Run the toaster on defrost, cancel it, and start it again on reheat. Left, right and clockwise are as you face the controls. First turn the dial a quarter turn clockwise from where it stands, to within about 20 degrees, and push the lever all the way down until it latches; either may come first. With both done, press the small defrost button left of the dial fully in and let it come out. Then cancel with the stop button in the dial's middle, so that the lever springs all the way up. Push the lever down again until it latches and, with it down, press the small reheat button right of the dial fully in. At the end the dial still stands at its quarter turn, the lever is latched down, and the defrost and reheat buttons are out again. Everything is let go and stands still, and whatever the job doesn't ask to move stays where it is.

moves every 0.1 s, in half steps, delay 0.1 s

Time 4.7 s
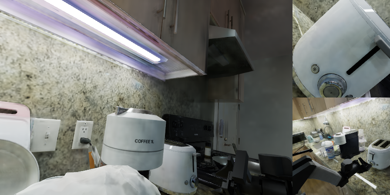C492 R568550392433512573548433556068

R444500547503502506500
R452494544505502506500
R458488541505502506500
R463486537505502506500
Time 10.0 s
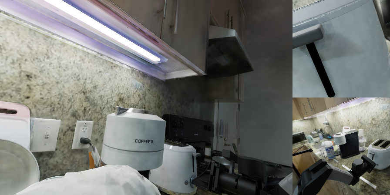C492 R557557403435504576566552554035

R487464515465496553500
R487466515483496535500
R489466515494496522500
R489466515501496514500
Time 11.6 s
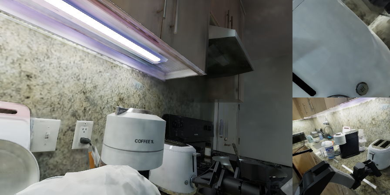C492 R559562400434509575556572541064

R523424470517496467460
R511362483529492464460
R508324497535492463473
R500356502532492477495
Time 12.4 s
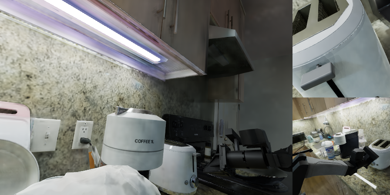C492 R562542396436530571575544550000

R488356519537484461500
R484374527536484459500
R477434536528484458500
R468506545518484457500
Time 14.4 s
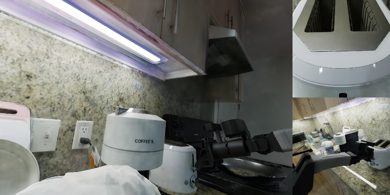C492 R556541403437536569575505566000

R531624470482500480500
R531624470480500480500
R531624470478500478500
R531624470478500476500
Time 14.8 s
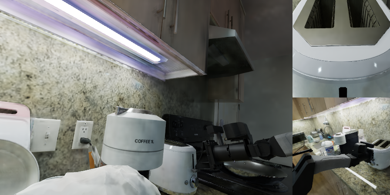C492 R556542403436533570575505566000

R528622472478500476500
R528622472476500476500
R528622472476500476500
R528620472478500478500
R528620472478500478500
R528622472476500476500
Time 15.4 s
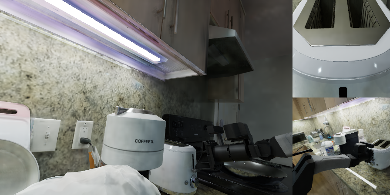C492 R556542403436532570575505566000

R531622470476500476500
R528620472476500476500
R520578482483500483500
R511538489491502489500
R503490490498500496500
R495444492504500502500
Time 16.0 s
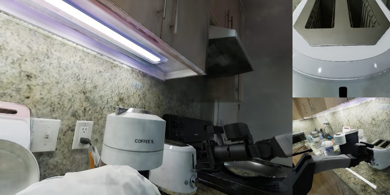C492 R556542403437532570575505566000

R490460473
R483474458
R480478450508500505500
R482482452507502507500
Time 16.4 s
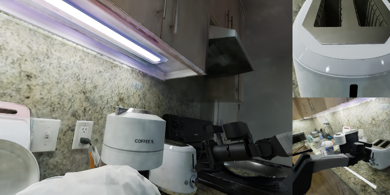C492 R554542399436533570575504566000

R493510467502502502500
R502538480498504498500
R509560491494504496500
R510554495494504496500
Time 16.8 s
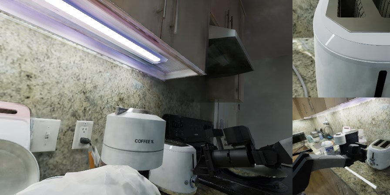C492 R551545394436531570575503567000

R505576492494502496500
R503592492494502496500
R505606490491502493500
R496596496492502495500
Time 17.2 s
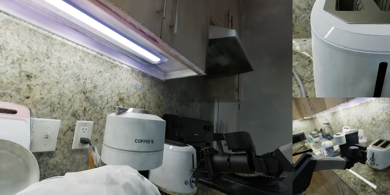C492 R551549394436529571575503566000

R488568505496502500500
R488544505
R487532507
R485518511
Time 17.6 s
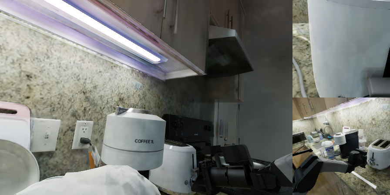C492 R550560394437532570575503566000

R483512513
R485510509
R487510511
R485510513
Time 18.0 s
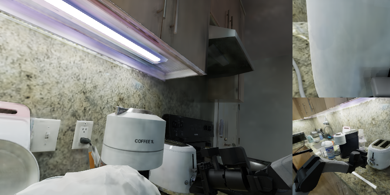C492 R549561395437532571575503566000

R483508515
R485508515
R489512509
R494512505
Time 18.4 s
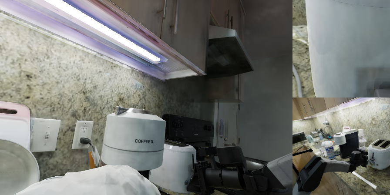C492 R547561397436530571575503566000

R496514504
R496514504
R496514504
R498514502
R498512502
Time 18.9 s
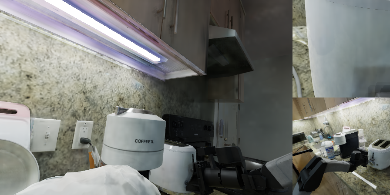C492 R547561398436530571575503566000

R498512502
R506488495502500502500
R513466487505500506500
R522462476506500504500
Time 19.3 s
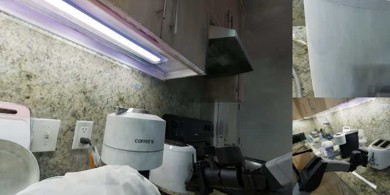C492 R547561398437530571575504565000

R531456467
R540434473504500504500
R548412484507500509500
R534430503505500508500
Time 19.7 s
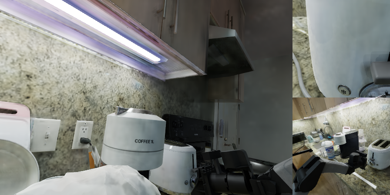C492 R551563393437533571576504565000

R515462513504498504500
R499482514
R483484509
R475486506
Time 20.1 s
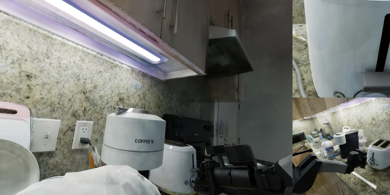C492 R552558394437531571576504565000

R481498508
R483504507
R486506505
R486502505
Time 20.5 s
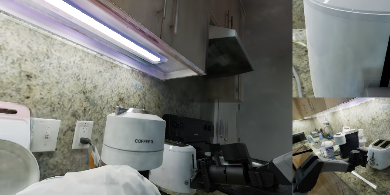C492 R550558396437530572576504565000

R487498507
R487496509
R487496509
R489496507
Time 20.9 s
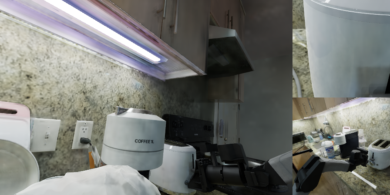C492 R548558397437530571576504565000

R494496503
R494496501
R494496501
R494496499
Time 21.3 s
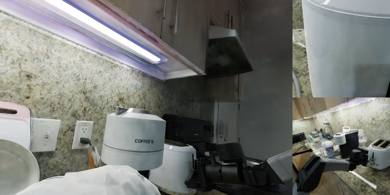C492 R548558398437531572576504565000

R494496499
R494496499
R494496501
R501480492504496504500
R507462485505494506500
R518464473503494506500
R527464464504496504500
R523454470504496504500
R514444479504496504500
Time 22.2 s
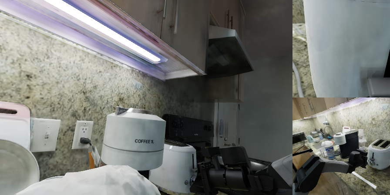C492 R550561395437532571576504565000

R511436483505496506500
R515436483505496506500
R527446492505498506500
R536454503505500506500
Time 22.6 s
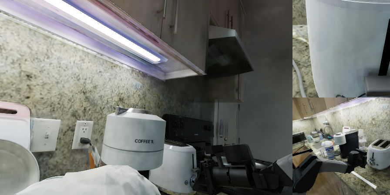C492 R552558394437531571576504565000

R520468502504498504500
R508478501
R498482500502498502500
R494488499
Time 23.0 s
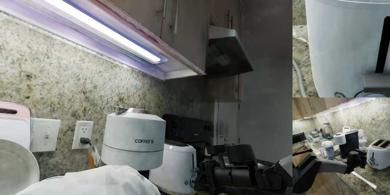C492 R553558393437531571576504565000

R492490501
R496492504
R492492505
R488492505
R483488507
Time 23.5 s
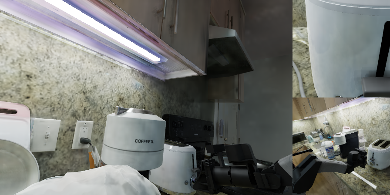C492 R552557394437530572576504565000

R484488505504498502500
R488490501
R494496497
R496494500
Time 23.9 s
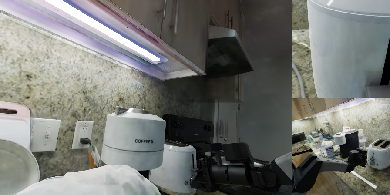C492 R550557394436530571575504566000

R496492500
R498492500
R498494500
hold
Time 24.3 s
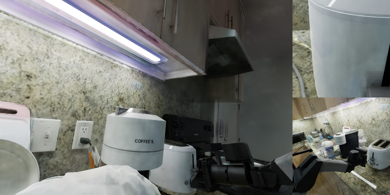C492 R550556395436529571575504566000

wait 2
R496500506
R491502509
R487502515
R491506509
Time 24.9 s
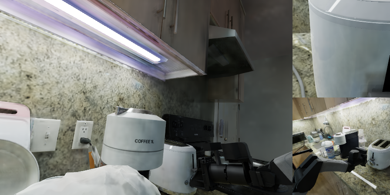C492 R548555396436527572575504566000

R495508508
R495508508
R493506511
R491506511
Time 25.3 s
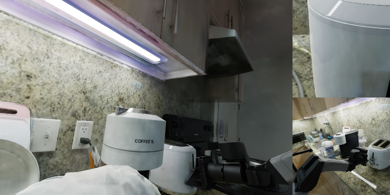C492 R547555397436527572575504566000

R495508510
R497508506
R500508504
R498508504
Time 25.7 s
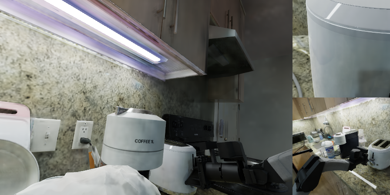C492 R547555398436527572575504565000

R500508504
R500508504
R500508504
R498508504
R504484496500500500500
R511460489502500502500
R520460480
R529460468
R548464474
R562466483
R570468500
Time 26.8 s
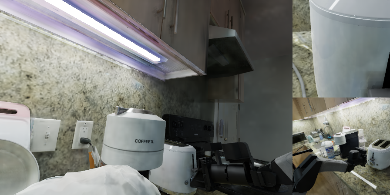C492 R550556394436528572575504566000

R571470514
R559468519
R542478524
R524484520
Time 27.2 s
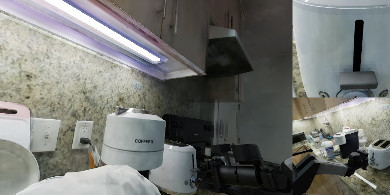C492 R558556396437528573577505564000

R517492517502494500500
R517500517
R514504521
R510508523498498498500
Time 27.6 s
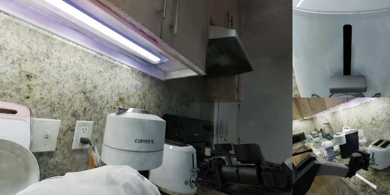C492 R560555398436527572576505565000

R506508519
R504508518
R502506518
R500504522
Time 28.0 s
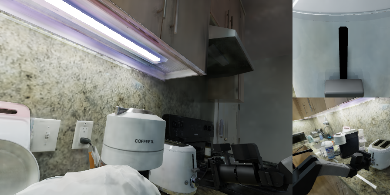C492 R559556400436527572575505565000

R500504522
R504506518
R507506515
R509506515
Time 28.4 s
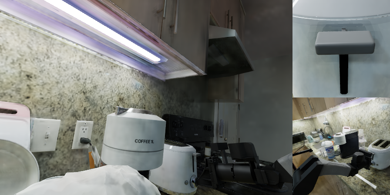C492 R558556401436527572575505565000

R509506515
R509506515
R507506513
R509506513
R509506515
R516484505502500500500
R522462496506500503500
R529458488
R536454481
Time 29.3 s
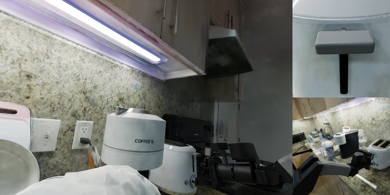C492 R558556400436527572575505565000

R531412487
R525370494506500503500
R522342496504500502500
R516358505510500505500
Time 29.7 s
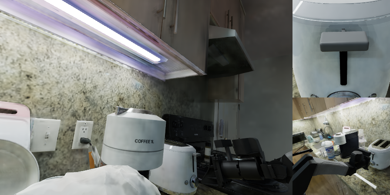C492 R561551397437532570576505565000

R513348507509500507500
R516354505504500502500
R514346505502500500500
R502370520502500500500
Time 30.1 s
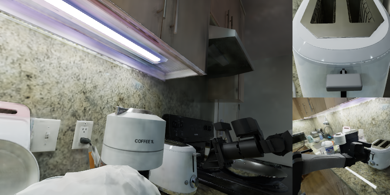C492 R561537397438537569576505565000

R493400532498500498500
R485436539
R480482544496500496500
R491548533491500491500
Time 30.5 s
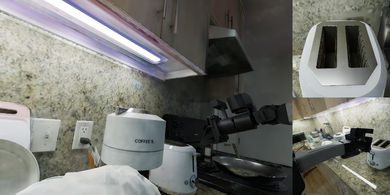C492 R558518400438536569576505565000

R500578522491500491500
R513592509489500489500
R520596500489498489500
R522588498489498489500
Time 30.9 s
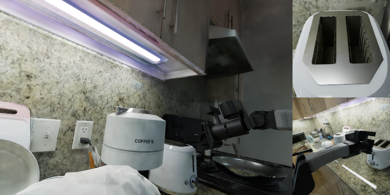C492 R556528403439540568576505565000

R525598494487500487500
R529608490485500487500
R529608488485500487500
R531608487485500487500
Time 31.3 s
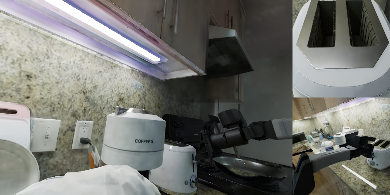C492 R556535403439541568576505565000

R533606485487500487500
R534614483485500487500
R536620483483500485500
R536624483481500482500
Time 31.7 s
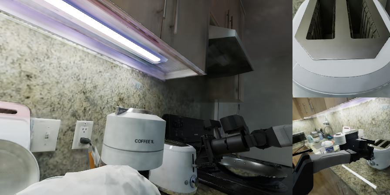C492 R556538403438537569576505565000

R536618483479500482500
R536616481480500480500
R538618479480500480500
R538622479479500482500
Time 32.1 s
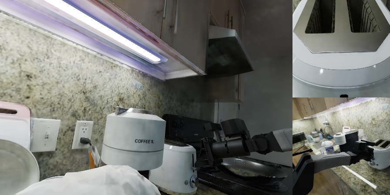C492 R556541403438535570576505565000

R540622477479500482500
R540622477480500480500
R540620477478500480500
R540620477476500478500
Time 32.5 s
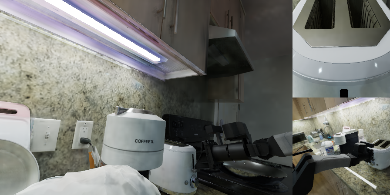C492 R556542403437533570576505565000

R540620477476500478500
R540620477476500478500
R540620477476500478500
R540618477476500478500
R540620477476500478500
R540618477476500478500
R540620477476500478500
R533578485483498483500
R527538492489498489500
R528488500496498496500
R528440506504500502500
